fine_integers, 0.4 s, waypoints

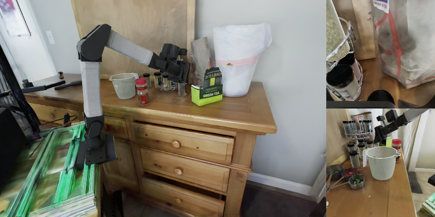R 476 170 77, 73 53 -43, 58 -82 -2, 59. Camera 119 -593 355, 26 85 -46, 94 -33 -8
47565,17042,7651,-22987,-7199,-14364,5916

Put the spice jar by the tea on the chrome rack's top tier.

47769,17161,7960,-22973,-7026,-14493,2208
